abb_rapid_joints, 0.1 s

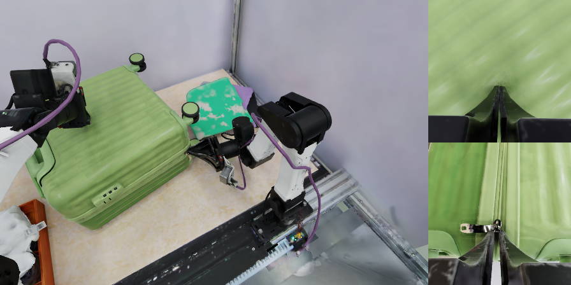R joints 1 99 19 61 -78 -111, 301 -143 122, 18 98 -7, 1 7 100, 7. L joints -25 102 99 -31 -1 1, 464 99 270, 75 -33 -57, -41 -91 -2, 0. Camera -114 3 753, 52 -29 -80, -49 -87 0
T_ROB_R: MoveAbsJ [0.5,99.3,19.1,60.8,-78.2,-110.6], vmax, fine, tool0;
T_ROB_R: g_MoveTo 7.5;
T_ROB_L: MoveAbsJ [-24.7,101.9,99.4,-31.4,-1.2,1.0], vmax, fine, tool0;
T_ROB_L: g_MoveTo 0.0;

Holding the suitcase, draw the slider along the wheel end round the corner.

T_ROB_R: MoveAbsJ [-1.4,96.1,18.4,54.0,-79.9,-114.1], vmax, fine, tool0;
T_ROB_R: g_MoveTo 7.3;
T_ROB_L: MoveAbsJ [-25.6,102.4,99.0,-34.1,-1.1,0.3], vmax, fine, tool0;
